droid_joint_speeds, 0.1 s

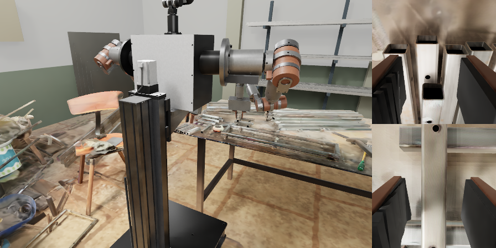R joints -47 94 75 -64 2 86 19, 614 -113 56, 36 5 -93, 15 -99 1, 32. L joints -126 -88 147 -90 -43 111 -64, 384 158 42, -20 5 -98, -21 -98 -1, 29. Camera -874 -528 557, 81 46 -35, 49 -87 0

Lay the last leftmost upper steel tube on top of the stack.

[0.04, -0.02, 0.00, -0.26, 0.03, 0.28, 0.00, 0.57, 0.21, -0.04, -0.09, -0.26, 0.15, 0.18, -0.05, 0.61]
